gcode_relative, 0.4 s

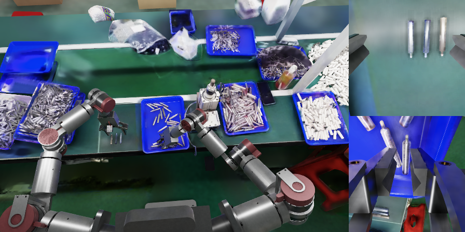R 404 25 41, 7 41 -91, -99 -8 -11, 15. L 464 255 87, -16 -6 -99, 6 100 -7, 81. Camera -16 -35 1322, 42 -3 -91, -8 -100 -1

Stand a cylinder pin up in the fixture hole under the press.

T1 G91 G1 X0.3 Y-3.5 Z-3.1 A0.0 B0.0 C0.0 S13.8
T2 G91 G1 X0.0 Y0.0 Z0.0 A0.0 B0.0 C0.0 S82.6
